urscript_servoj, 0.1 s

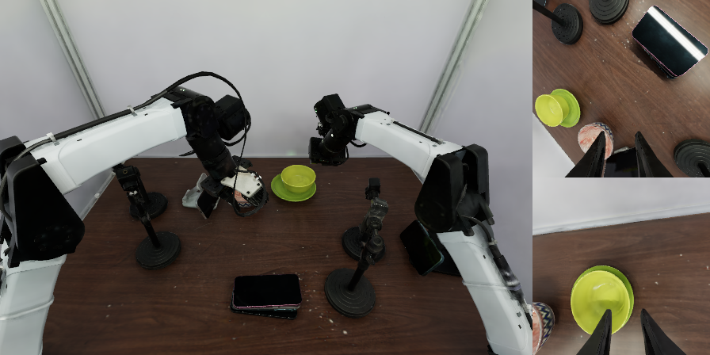R joints 25 143 140 -54 6 26, 559 -158 119, 52 14 -84, 0 -99 -16, 33. L joints -41 125 126 -78 15 94, 327 59 173, 0 -35 -93, -69 68 -25, 33. Camera -88 6 583, 77 0 -63, 0 -100 0
servoj([0.4370, 2.4999, 2.4377, -0.9445, 0.0978, 0.4540]) # right
rq_move(167) # right
servoj([-0.7188, 2.1760, 2.2032, -1.3548, 0.2698, 1.6338]) # left
rq_move(165) # left

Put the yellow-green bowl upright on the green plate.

halt
